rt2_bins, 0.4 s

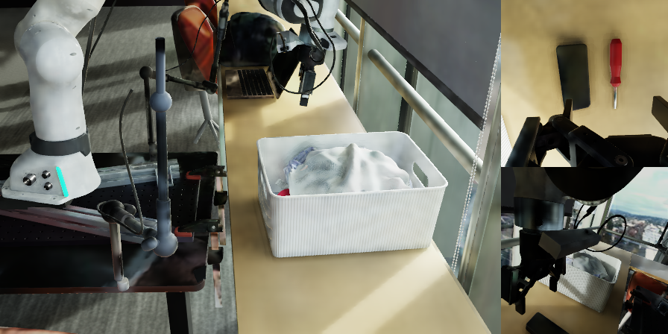R 569 343 168, -14 0 -99, 0 100 0, 88. Camera 473 -1150 742, -3 88 -47, 100 3 0

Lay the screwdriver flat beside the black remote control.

0 128 127 128 128 128 128 0
